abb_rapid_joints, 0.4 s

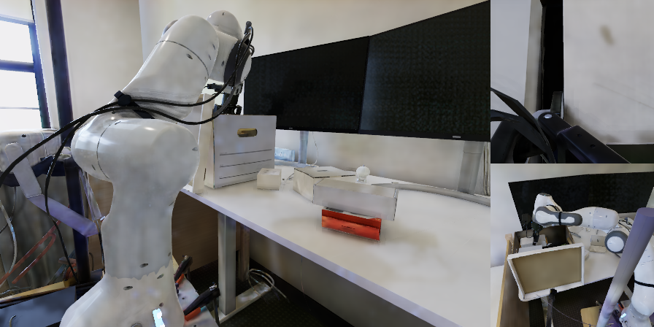R joints 24 37 34 -64 -4 112 136, 505 603 214, -3 37 -93, 100 9 0, 79. Camera -60 -428 253, 54 82 -19, 83 -55 0
MoveAbsJ [23.7,36.9,34.0,-64.5,-4.4,112.4,136.4], vmax, fine, tool0;
g_MoveTo 79.2;

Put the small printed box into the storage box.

MoveAbsJ [22.5,34.1,34.7,-60.3,-3.1,105.2,133.0], vmax, fine, tool0;
g_MoveTo 87.5;
